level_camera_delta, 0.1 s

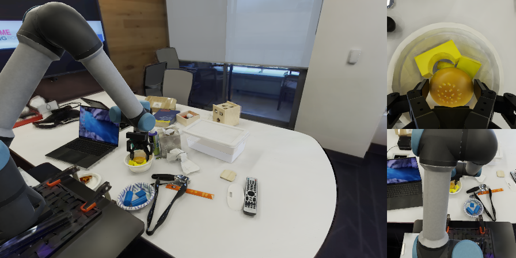R -304 595 848, -15 97 -20, -99 -13 10, 67. Camera 641, -2 45 89, 100 4 0

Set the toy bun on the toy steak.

R500474500500500500460
